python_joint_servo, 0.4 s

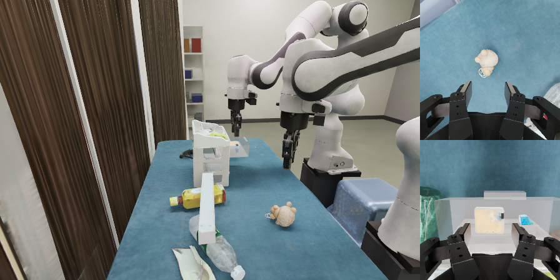R joints 15 -9 -11 -143 -2 135 135, 454 -225 211, 0 0 -100, -8 100 0, 55. L joints 106 51 -124 -155 44 113 113, 337 145 236, 0 0 -100, 50 87 0, 45. Camera 582 743 521, -1 -94 -34, -100 1 -1
right.servo_j([0.253, -0.157, -0.197, -2.499, -0.034, 2.350, 2.361])
right.gripper.move(0.055)
left.servo_j([1.849, 0.883, -2.173, -2.708, 0.764, 1.971, 1.973])
left.gripper.move(0.045)

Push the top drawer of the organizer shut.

right.servo_j([0.245, -0.372, -0.146, -2.727, -0.074, 2.359, 2.444])
